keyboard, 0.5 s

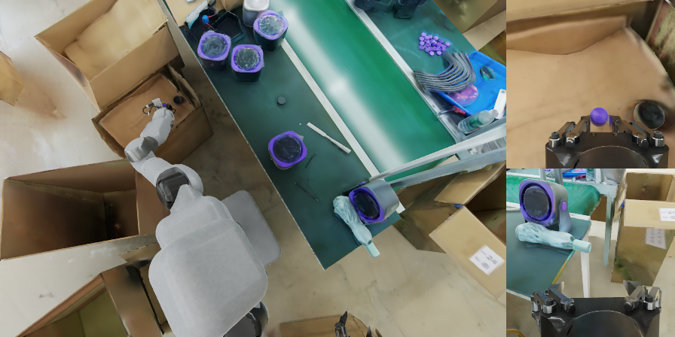R 356 971 -304, 48 60 63, 79 1 -61, 88. L -537 1444 721, -27 74 61, 91 0 41, 25. Camera 1133, 0 97 22, 100 0 0

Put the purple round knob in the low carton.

L> f8 x25
